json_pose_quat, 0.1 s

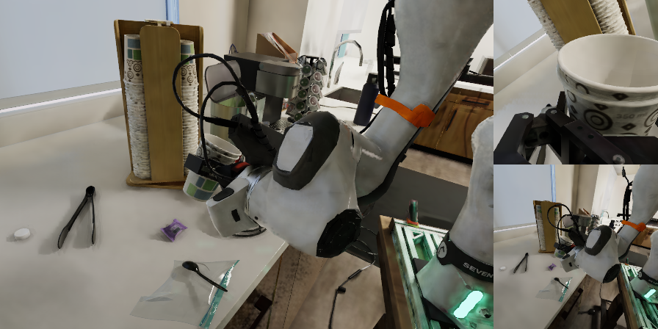R 561 58 225, 75 -62 -22, -64 -61 -47, 80. Camera 354 550 521, 21 -85 -48, -95 -29 9
{"arm": {"position": [0.561, 0.058, 0.225], "rotation": [0.060, 0.647, -0.438, 0.622], "gripper": 0.080}}

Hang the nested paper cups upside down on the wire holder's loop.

{"arm": {"position": [0.548, 0.051, 0.275], "rotation": [0.031, 0.571, -0.524, 0.632]}}
